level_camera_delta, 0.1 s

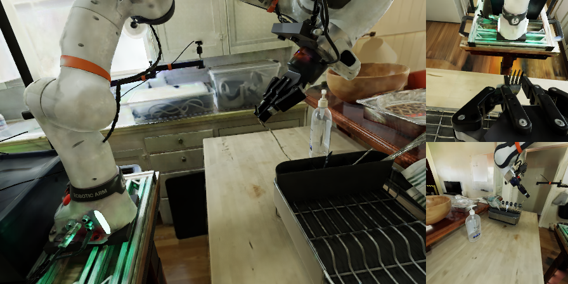R 93 191 526, -73 67 -11, -15 -1 99, 24. Camera 503, -5 43 90, 99 11 0

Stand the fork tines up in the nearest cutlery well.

R517549498499499498476
